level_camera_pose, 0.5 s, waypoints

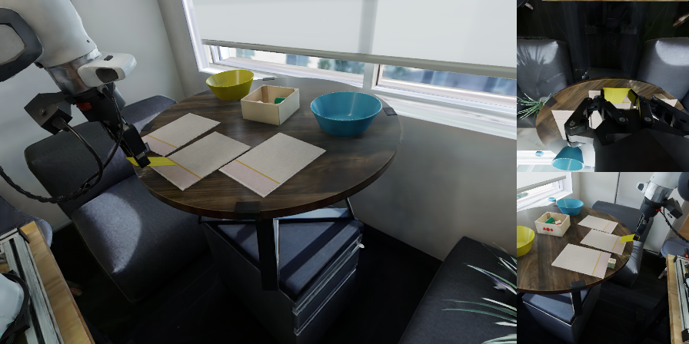R -294 301 489, 11 99 7, -71 2 70, 59. Camera 382, -7 60 80, 99 11 0
R426575372511599507429502570059

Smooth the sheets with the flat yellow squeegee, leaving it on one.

R434572385508598516422497563019
